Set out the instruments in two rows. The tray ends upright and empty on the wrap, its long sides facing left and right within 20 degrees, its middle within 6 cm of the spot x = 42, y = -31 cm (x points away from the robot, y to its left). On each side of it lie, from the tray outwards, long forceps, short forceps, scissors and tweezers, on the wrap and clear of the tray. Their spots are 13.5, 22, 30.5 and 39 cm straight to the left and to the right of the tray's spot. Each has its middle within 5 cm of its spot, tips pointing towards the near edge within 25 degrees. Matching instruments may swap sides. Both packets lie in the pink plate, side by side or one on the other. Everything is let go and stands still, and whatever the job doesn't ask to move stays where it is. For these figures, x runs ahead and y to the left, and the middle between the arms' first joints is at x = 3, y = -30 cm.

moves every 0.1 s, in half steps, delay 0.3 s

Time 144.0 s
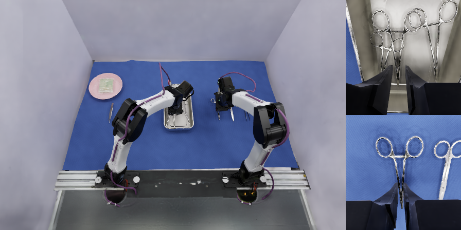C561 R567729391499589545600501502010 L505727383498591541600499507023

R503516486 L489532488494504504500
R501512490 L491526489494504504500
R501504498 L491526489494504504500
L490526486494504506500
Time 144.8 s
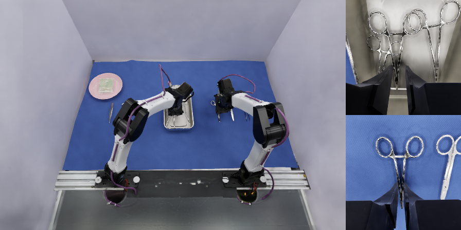C561 R568732389499590543600500502010 L505730383498591540600499507023

L498504495
L499504496
L497504497
L497504497
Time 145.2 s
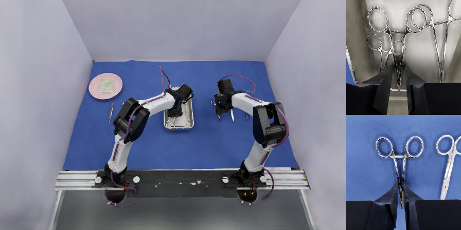C561 R568732389499590543600500502010 L504731382497592539600500506023

L497504497
L499504496
L497504497
L497504497
L499504497
R500498500500500500523 L499502497500500500477
R500498500500500500523 L500500500500500500477
R500498500500500500520 L496500499499500502487
L496500501499498502490
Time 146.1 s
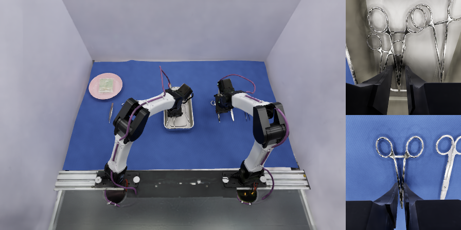C561 R568732389499590543600500502011 L505731382498592540600499506014

R500496500 L496498501499498502490
R500492500 L497498503500498500490
R500464500 L496478499499498502490
R500436500 L494460494497500503490
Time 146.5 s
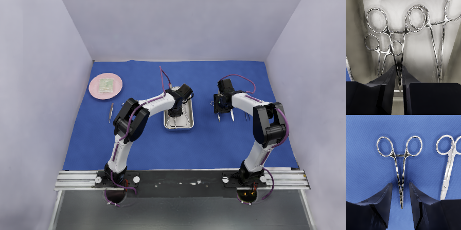C561 R568732389499590543600500502032 L505731382498592540600499506012

R477410500 L500426494
R453392496 L504392495
R428404488 L505376504
R412426478 L498378506
R409448471494500498500 L481390500
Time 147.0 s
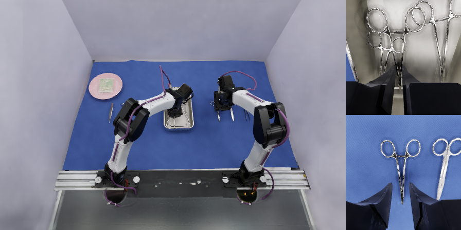C561 R567723392499590543600500501032 L504728381496593537600502506012

R414468472491498497500 L453410501
R417482482487494494500 L433422509505502498490
R416498486484492492500 L414432515506502496490
R416514486480486491500 L401448517506502496490
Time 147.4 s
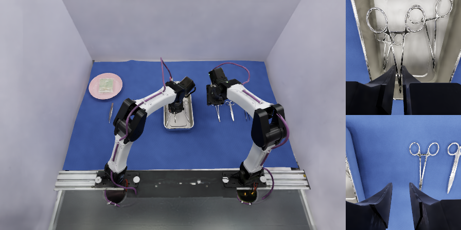C561 R552712392496589545600502505032 L505719381495593536600503504012

R423518484480482491500 L415460519508502494490
R434516483482482492500 L432466519509504493490
R447514482481482493500 L450464521511506491490
R454510480483484494500 L464460524511506491490
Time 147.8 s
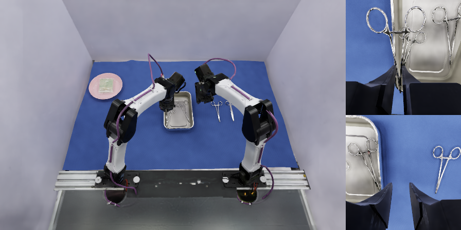C561 R538712393494591540599501513032 L490715382494594534600505505012

R462508481485484495500 L471458522513504492490
R467508478487484495500 L478458522513502492490
R472508476487484495500 L479460518511502491490
R474506476489486496500 L481460517511500491490
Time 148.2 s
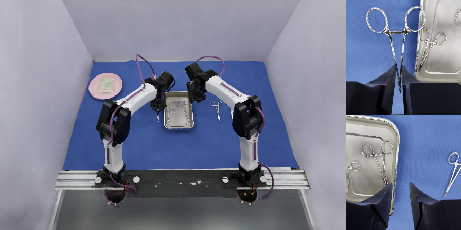C561 R530714395494593535598500518032 L482716383495594534600504503012

R474506478489486496500 L481460517511500491490
R473506480489486496500 L483460518511500493490
R473506480489486496500 L483460518511500493490
R480506478491488497500 L488460517513500494490
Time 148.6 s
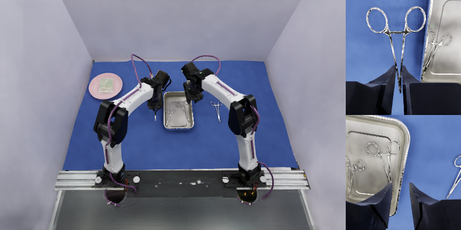C561 R527715394493595532598500522032 L479716383496594534600504502012

R487504476493490495500 L493460514513500494490
R491502476493492495500 L497460514513500494490
R493500478495492496500 L501458515513498492490
R493500478495492496500 L501458515511498491490
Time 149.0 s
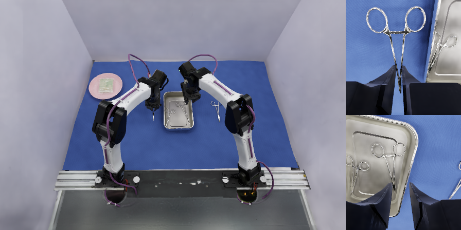C561 R525716395492595530597501524032 L476716384496594533600504502012

R492500480495492496500 L500460513511498493490
R491500482494494498500 L500462513511498493490
R496500488 L501472511508498496490
R499500496 L503486510
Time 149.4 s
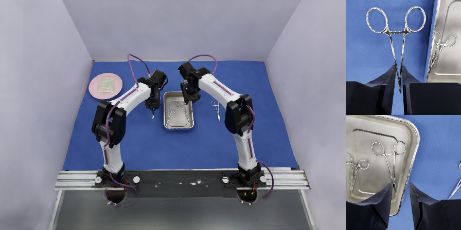C561 R525716394493596528597500526032 L476715384497594535600503502012

L504494508
L504496508
L504498508
L501502503
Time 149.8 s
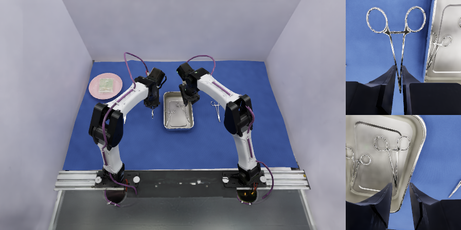C561 R524716392493596527596500528032 L476712385498592538600501502012

L500506500
L499510497
L499510497
L499508497
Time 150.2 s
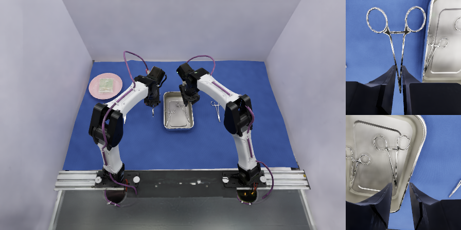C561 R524716392493596526596499528032 L477710386499592540600500502012

L499508497
L499506497
L499504497
hold
hold
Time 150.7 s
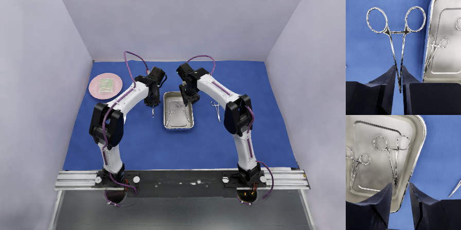C561 R524716392493596526596500528032 L477711386499592539600501502012

R488520504 L496524499
R478542507 L494548498
R471560511502498501500 L492570497
R466566512 L491582497
R468554506 L496570501
R477544500 L498556506
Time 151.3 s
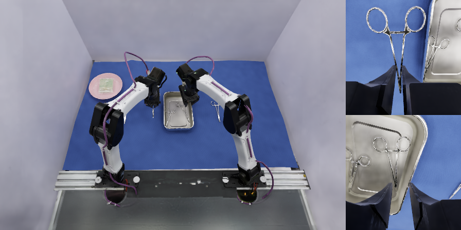C561 R523720393493596526596499528032 L476714386498592538600501502012

R486538497 L502546507505502498490
R491534497 L499542504
R493532495 L497540501
R494532494 L497538501
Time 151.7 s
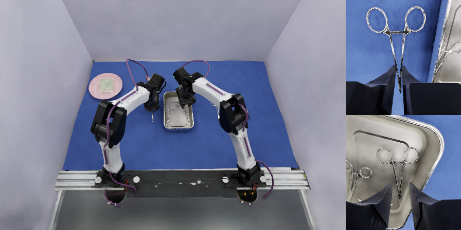C561 R520726394492596527596500529032 L475723385498593537600501503012

R494528494 L498532499
R496528492 L497532497
R496528492 L498532495
R497530490 L496534494
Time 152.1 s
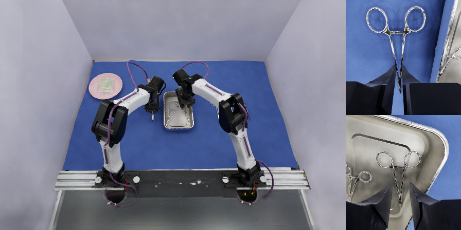C561 R519728394492596527596500529032 L475726386498592538600501503012

R497526490 L498530495
R496522492 L496524494
R496518492 L498518495
R497516490 L496516492
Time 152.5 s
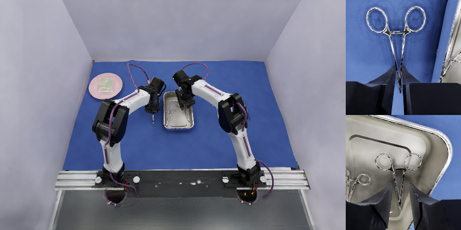C561 R519730394492596527596500529032 L475729386498592538600501503012

R497514490 L496518492
R497514490 L496518492
R499514491 L496514492
R500510494 L499506497
